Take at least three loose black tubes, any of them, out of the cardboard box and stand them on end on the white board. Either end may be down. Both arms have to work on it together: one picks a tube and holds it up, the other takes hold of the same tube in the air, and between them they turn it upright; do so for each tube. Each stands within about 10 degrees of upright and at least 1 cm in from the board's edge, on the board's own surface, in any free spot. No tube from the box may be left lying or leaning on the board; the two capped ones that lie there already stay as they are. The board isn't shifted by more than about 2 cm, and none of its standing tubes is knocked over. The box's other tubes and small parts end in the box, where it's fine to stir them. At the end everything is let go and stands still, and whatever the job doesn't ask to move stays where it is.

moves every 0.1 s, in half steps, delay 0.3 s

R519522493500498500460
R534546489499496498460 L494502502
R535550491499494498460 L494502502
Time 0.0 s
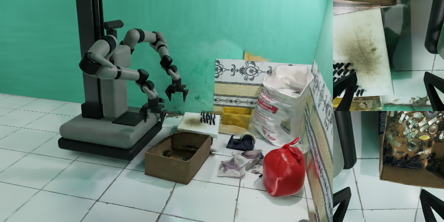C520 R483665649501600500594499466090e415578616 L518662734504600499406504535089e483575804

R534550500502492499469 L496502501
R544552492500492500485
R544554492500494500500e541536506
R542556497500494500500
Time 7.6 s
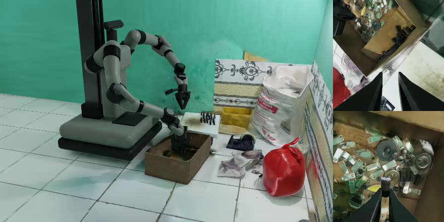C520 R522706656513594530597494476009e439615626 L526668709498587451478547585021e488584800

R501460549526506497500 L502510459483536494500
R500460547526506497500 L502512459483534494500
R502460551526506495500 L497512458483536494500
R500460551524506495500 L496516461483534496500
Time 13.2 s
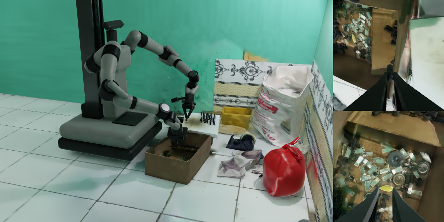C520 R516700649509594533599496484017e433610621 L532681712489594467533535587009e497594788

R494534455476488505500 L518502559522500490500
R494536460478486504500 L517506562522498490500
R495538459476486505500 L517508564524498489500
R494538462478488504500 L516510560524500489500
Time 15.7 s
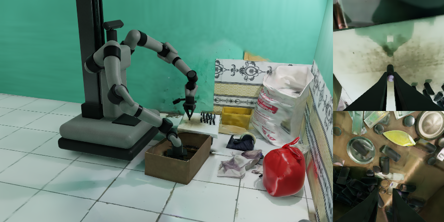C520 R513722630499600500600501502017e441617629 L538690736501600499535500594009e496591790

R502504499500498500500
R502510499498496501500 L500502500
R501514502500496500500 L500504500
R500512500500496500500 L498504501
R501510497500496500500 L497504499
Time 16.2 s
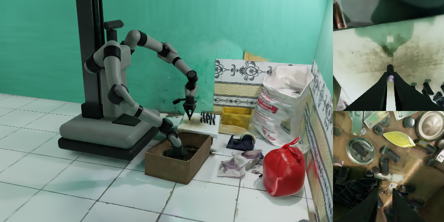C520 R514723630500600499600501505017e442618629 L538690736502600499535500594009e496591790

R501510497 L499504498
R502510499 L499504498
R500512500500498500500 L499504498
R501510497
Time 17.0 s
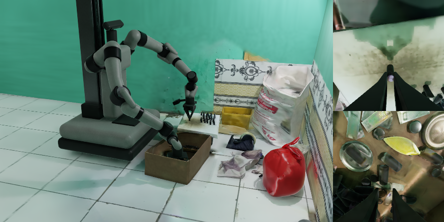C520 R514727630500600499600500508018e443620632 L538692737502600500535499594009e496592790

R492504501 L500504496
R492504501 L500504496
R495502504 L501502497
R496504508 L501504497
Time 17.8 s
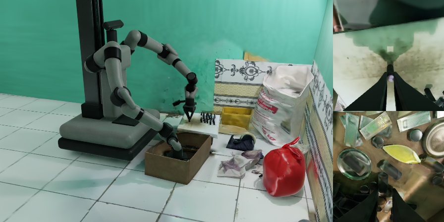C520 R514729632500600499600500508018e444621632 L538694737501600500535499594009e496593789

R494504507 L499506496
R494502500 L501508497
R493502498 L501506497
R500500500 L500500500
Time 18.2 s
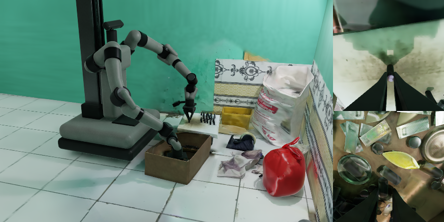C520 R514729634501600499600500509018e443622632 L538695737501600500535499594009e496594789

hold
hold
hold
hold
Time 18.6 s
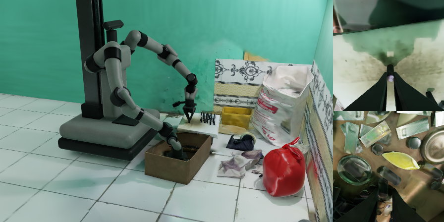C520 R514729634501600499600499509018e443622632 L538695737501600500535499594009e496594789

hold
R499502498499500498490 L500500500500500500513
R499504498499500498490 L500500500500500500513
R497504499 L500498500500500500509
R497504499 L502496499
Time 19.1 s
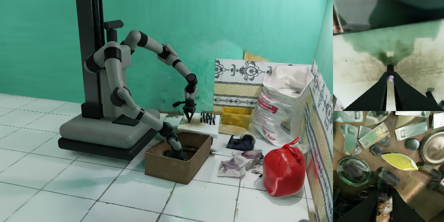C520 R514729634501600499600499509012e444622633 L538695737501600500535499594012e496594789

R499500498 L502488499
R499496496 L502480499
R499470498502500499500 L501454497
R501446502506502500500 L502432499498500501500
R507432519516508498500 L501430485485500506500
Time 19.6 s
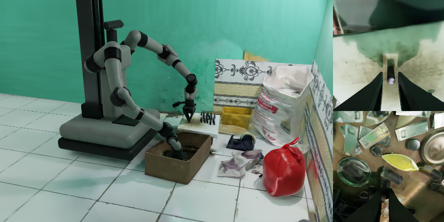C520 R514729634501600499600499508009e443621632 L537695736501600499536500593020e496593789

R512428526524516495500 L493442469473500512500
R512438543526516497500 L484460451467500514500
R509448548525514497500 L482472441469500514500
R507466531516510498500 L480488458480502510500
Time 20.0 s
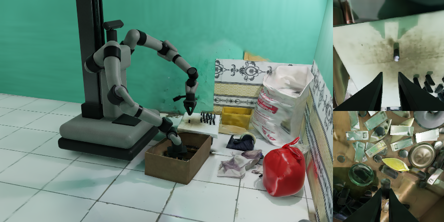C520 R515717643503599515600497501009e440617628 L538682730497599486535514593020e495588791

R509466535518510496500 L480492458481502511500
R510460543522514496500 L479486444473502512500
R509468535518510497500 L484486451478502510500
R507470536518510497500 L481490454478500510500
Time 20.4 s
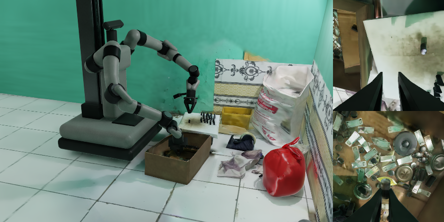C520 R517709652506596529600496492009e437615625 L536678722491595469533532589020e495589791

R507464547522514496500 L480486441473500512500
R508468540518510496500 L484490452478502510500
R508468538518510497500 L484492451478502510500
R510462543525514497500 L482488445473500514500
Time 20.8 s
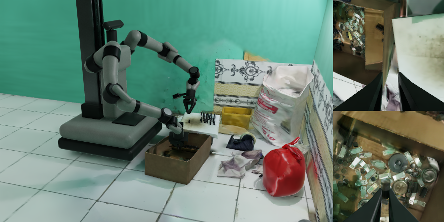C520 R519702661511590542599496484009e435615624 L533675712485588454531548582020e496593790

R508468538518510496500 L483492455480502510500
R507472536516508496500 L481500456480502510500
R505470537518510497500 L483502453478502510500
R508468540520510497500 L483506453480502510500
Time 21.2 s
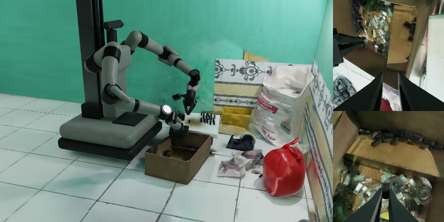C520 R521696669515584552597496477009e434616624 L531673703480579442527561574020e497598788

R507474530516510496500 L480514465488502507500
R503482520510508498500 L486516473495502504500
R502486516508506499500 L490516478
R504486511506504498500 L493514481
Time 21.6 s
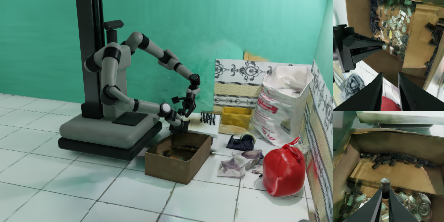C520 R522691677521576561595498470009e432617624 L528675694476570433524572565020e498604785

R503488509506504498500 L494512485498500501500
R503488507506502498500 L496512489
R502492506504502499500 L498510488
R502490506504502499500 L498508488
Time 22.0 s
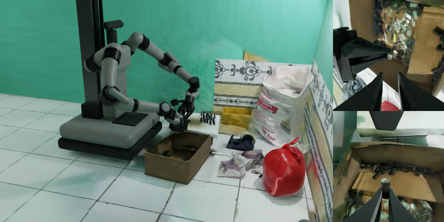C520 R522689680522574564595499468009e432618624 L527677691474569432524572565020e498606783

R503488507504504499500 L498508488
R503490507504504499500 L498508490498500501500
R501494502 L498506494
L499502496
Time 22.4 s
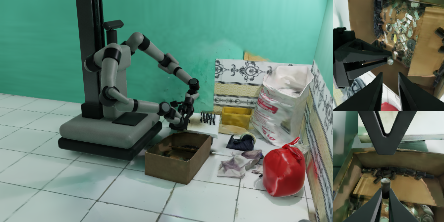C520 R523687682524572566594500466009e431619624 L526678689474568432524573564020e498608782

R501496497
R501496497
R501496497
hold
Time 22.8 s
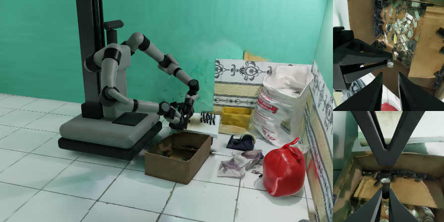C520 R523687682524571566594500465009e431619624 L526679689474568432524573564020e498609782

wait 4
L497510491494500502500
L493518481487500505500
L488524479489500504500
L484526480493500505500
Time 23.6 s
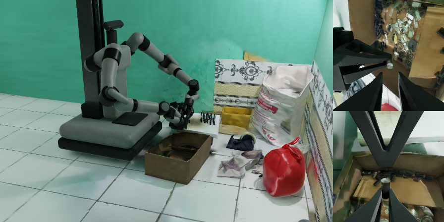C520 R523687682525571566594500465009e431619624 L526679687474566429523575562020e498611781

L491516482
L497510486
L497504493500500500487
L499502498500500500487
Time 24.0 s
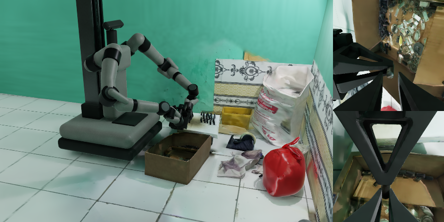C520 R523687682525571566594500465009e431619624 L524683684473562426521578558020e497614778

L501502502500500500494
hold
hold
hold
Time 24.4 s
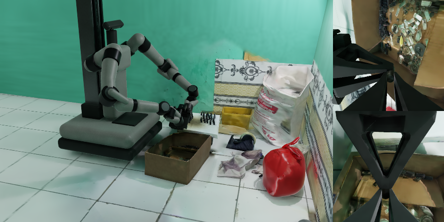C520 R523687682525571566594500465009e431619624 L524684683473562427521578558009e497615778

R500500500500500500516
R500500500500500500516
R500500500500500500511
hold
R490492474497494499494 L505490513
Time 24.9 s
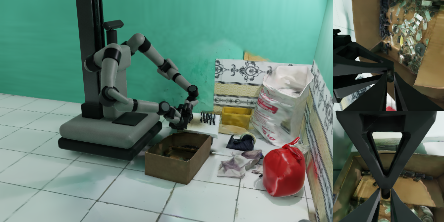C520 R523687682525571566594500465022e431618624 L524684683473562426521579558009e497615778

R481484449493488498494 L509480524
R485494437483478496500 L515476539507500497500
R495502442478470491500 L518476549515500494500
R500514449478468491500 L518484549522500490500
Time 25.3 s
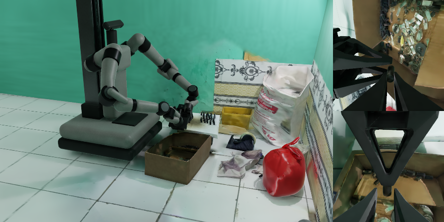C520 R520687677521573565596499470017e430616623 L525682685473562426521579558009e497613779

R500522455478468493500 L509494548524500491500
R505524462478468493500 L511500547527500492500
R506524466478466493500 L515500546526500490500
R508524463478466493500 L514498544524500489500
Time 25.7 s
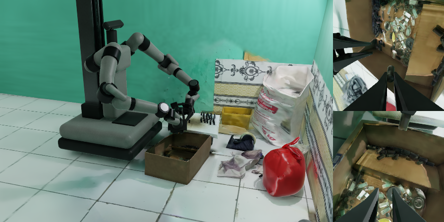C520 R518691666511581557599491493017e431613622 L527680694476573436526568568009e498606783

R508524463480468492500 L512500544524500491500
R508524463480468492500 L515502546526498490500
R506524464478468493500 L514500544526498490500
R506524466478468493500 L514498542524498491500
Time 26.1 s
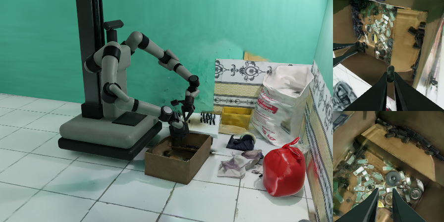C520 R518696659503589546597487518017e435614624 L529681702481584450530554579009e498600785

R508524465478468493500 L514500544524498491500
R508524463478468493500 L514500544524500489500
R506524464478468493500 L512500544524500489500
R508524465480468492500 L512498544524498491500
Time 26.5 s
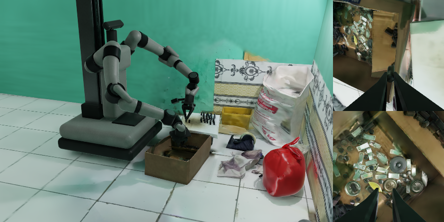C520 R518702652499594535591487539017e439615626 L531682709486592463532539586009e498596786

R510524464480468492500 L514498544524498491500
R509526467480468492500 L514500542524498491500
R508526471480468492500 L512504543524498491500
R507528474480468492500 L511510541524498491500
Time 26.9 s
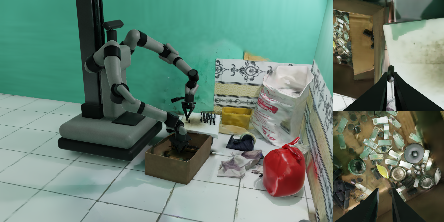C520 R518709643496598517577492563017e445616629 L534683718493598481535520592009e498592787

R509528478480470492500 L510512537522498492500
R508516486488480496500 L507506523515498494500
R506516498495490498500 L502508512507500497500
R506518498497494499500 L504512505
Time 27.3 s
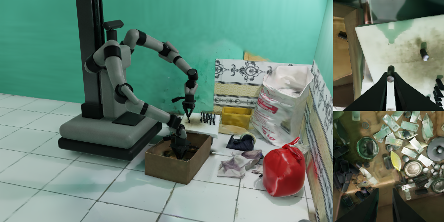C520 R518715638499600503562498578017e448618633 L535685726499600497535503594009e498590786

R505520496 L501516504
R501518502498496501500 L500516504
R500516506 L499514503
R500514504498496501500 L501512502
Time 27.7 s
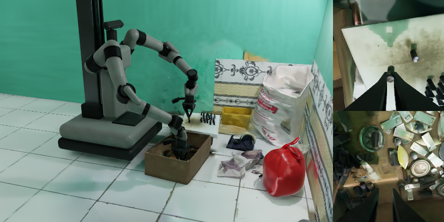C520 R520718636500600501559499581017e451619635 L536687727499600499535501594009e498590786

R498514501 L501512502
R501512502498498501500 L499512503
R501512502498496501500 L499510503502498499500
R500508504 L500506500
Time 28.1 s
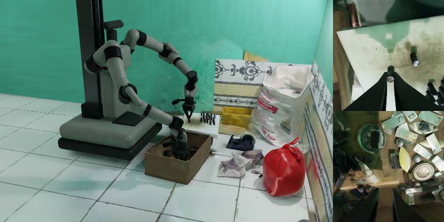C520 R520720636501600499558500582017e452620637 L536689727499600499535501594009e498592786

R499504503
L501502502
L500502504
L500502504
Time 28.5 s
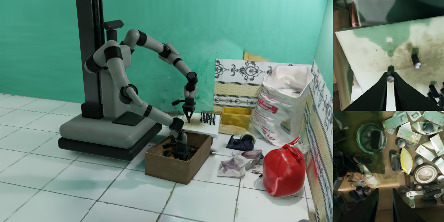C520 R520722636501600499556501583017e453620638 L536690727499600499535501594009e498592785

hold
hold
hold
hold
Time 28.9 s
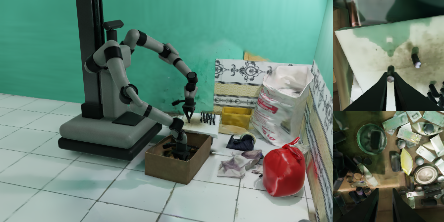C520 R520722636500600499556501583017e453620638 L536690727500600499535501594009e498592785

R501504504500496500500 L498502501
R500508506500492500500 L500502500
R502508510500490500500 L500502500
R503508509502490499500 L500502500
R503508509502490499500 L500502500
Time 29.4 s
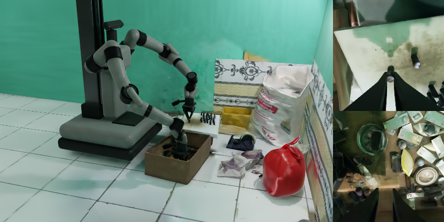C520 R520723637500600499553501585017e454621639 L536690727500600500534500594009e498592785

R502508510500490500500 L500504500
R504508511500492500500
R503508507500494500500
R500510506500494500500 L501502497
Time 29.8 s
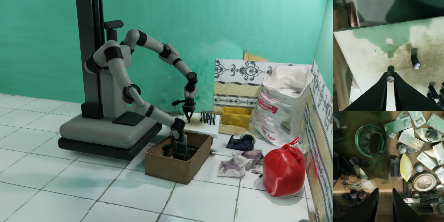C520 R520724638501600499548501588017e456621641 L536691727500600500534500594009e498592785

R500512506 L501504497
R498514507500496500500 L501504497
R499508509
R498508507 L501502497
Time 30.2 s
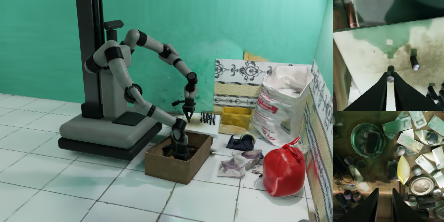C520 R521726638501600498544501590017e458622644 L536691728500600500534500594009e498593785

R500510500 L501504497
R498512501 L501504497
R497508510 L499506498
R497504514 L501506497
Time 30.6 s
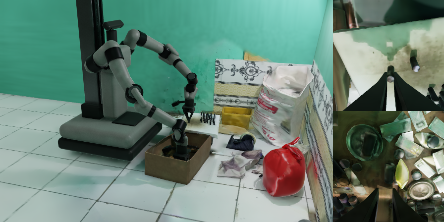C520 R521728638501600498543501590017e459622646 L536692728500600501534500594009e498593785

R495502508 L501506497
R493502505 L499506498
R491502493 L501504497
R488504492 L501504497
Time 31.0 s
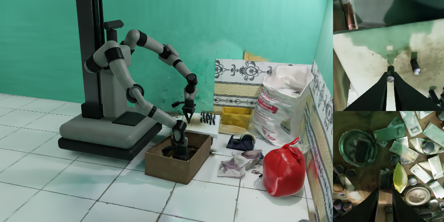C520 R520728643501600501542499591017e459623646 L536693728499600501535500594009e498594785

R487504494 L499506498
R490504495 L500504496
R493504492 L501506497
R497502493 L501508497
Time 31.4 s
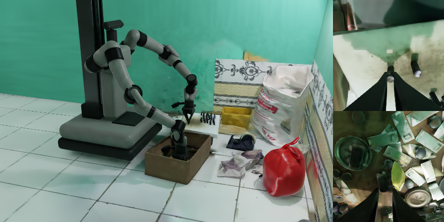C520 R519728643501600501542499591017e457623645 L535694728499600501535500594009e498595785

R498502494 L501506497
R498502494 L500506496
R500500500500500500500 L500500500
hold
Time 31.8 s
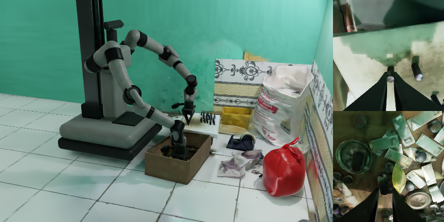C520 R519729643501600501543499591017e456623644 L535695728499600501535499594009e498595784

L500498500
L500496500
L500496500
L500496500
R502502499500500500490 L501494497500500500513
R502506499500500500490 L500494496500500500513
R497506497 L501496497500500500509
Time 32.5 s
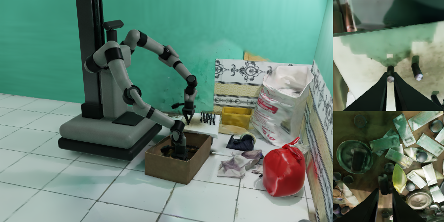C520 R519729643501600500542499591015e457623644 L535695728499600501535499594010e498595784

R497506497 L502496499
R499502496 L500488500
R497500497 L500478500
R498476501501506502500 L501466497
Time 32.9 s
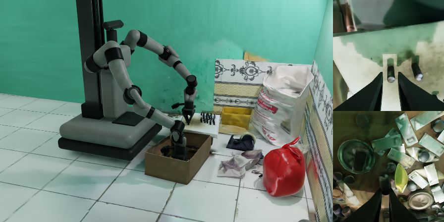C520 R518729643501600501542499591010e456623644 L535695728499600501535500594020e498594784

R500452506505510502500 L504462505
R503446503510522503500 L501456502494500502500
R510448498512532504500 L497452499491500503500
R507458512515534507500 L496456489483500506500
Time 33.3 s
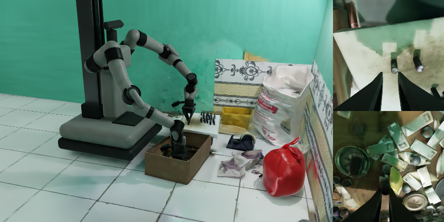C520 R517724646498600506548496588010e454622641 L536689727500600499534501594020e498592786

R507462523517532506500 L496462478479500508500
R508464527517532506500 L493470470478500508500
R508466527517534506500 L492476467478502508500
R506468528518534508500 L489480464476502511500
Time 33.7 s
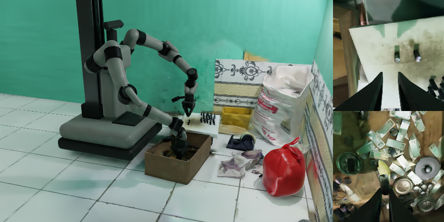C520 R518716651496598519568489573010e450620635 L535682724496599488534513593020e497588788

R502468529518532508500 L487486464478500510500
R502470529516532509500 L487490464478500510500
R499472532516534509500 L488490462478500510500
R500474534518534508500 L488488462478502510500
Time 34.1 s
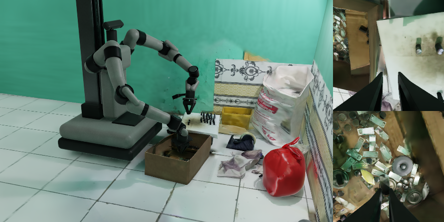C520 R521709656498595531582484555010e447619632 L534678717492596474533527590020e497589788

R499474532518532508500 L488488462478502510500
R499474530519534510500 L486490458476502509500
R500472534519534510500 L487490460478502508500
R500474534518534508500 L486494463478502510500
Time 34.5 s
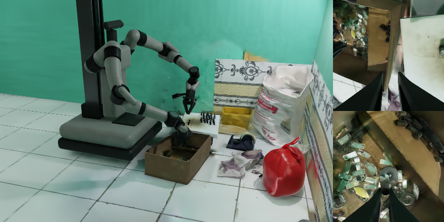C520 R522703663502590544594483531010e442618629 L533674710486590459530543585020e497591788

R503472535520534508500 L486492458478502510500
R502472533520534508500 L486498458478500508500
R502472533518534508500 L485500459478502508500
R502474533517530506500 L485510461482502509500
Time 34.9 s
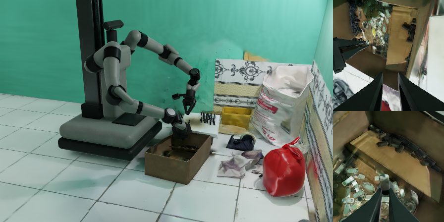C520 R522697671508583555599487505010e438618626 L531672702481582445528558577020e498596787

R500478530515526507500 L488514462486500507500
R501484519513522506500 L487514471489502504500
R501488515508518504500 L490516478494502502500
R502490512505514502500 L496514484
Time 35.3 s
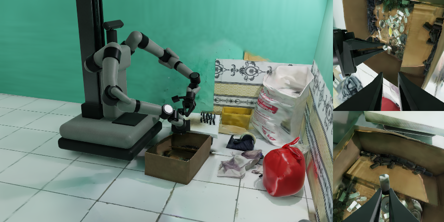C520 R523690678517576563598494481009e434618625 L528673693476572435525569568020e498602785

R502490510505510502500 L497512486
R501492508505510502500 L498512488
R500494506504510500500 L498512490
R502494506504508500500 L498512490
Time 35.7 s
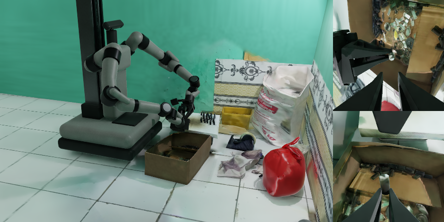C520 R523689681521573565596497473009e433618625 L527675691475571434525571566020e498605783

R502494506505508502500 L498512490
R504492505503508501500 L498510490
R505492502 L500508494
R504496499 L502506499
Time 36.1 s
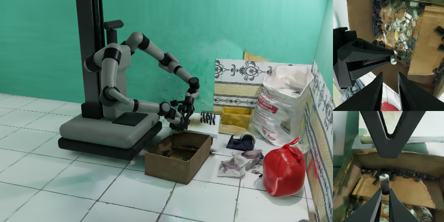C520 R523688682523571566594500467009e432619624 L526677689475570434525571566020e498606782

L501504502
L502504499
R500500496
R501500497
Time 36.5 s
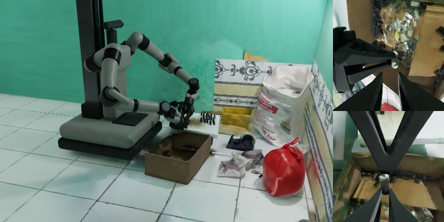C520 R523687683524571566594500466009e432619624 L526678688475570434525571566020e498607781

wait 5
L496512495502500499500
L492522490506500498500
L488526485
L487522483502500499500
